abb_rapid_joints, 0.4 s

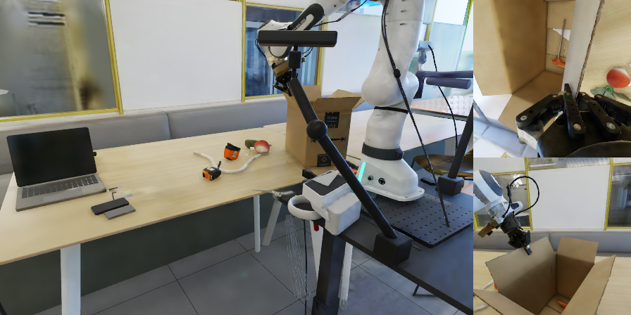R joints 11 0 -2 -122 -33 115 42, 531 -33 329, 0 -50 -87, 30 83 -48, 4. Camera -585 926 496, 81 -48 -33, -51 -86 0
MoveAbsJ [10.8,0.4,-2.2,-122.2,-32.7,114.5,41.8], vmax, fine, tool0;
g_MoveTo 4.3;

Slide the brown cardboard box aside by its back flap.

MoveAbsJ [10.6,0.9,-2.3,-121.4,-32.6,114.3,41.7], vmax, fine, tool0;
g_MoveTo 41.7;
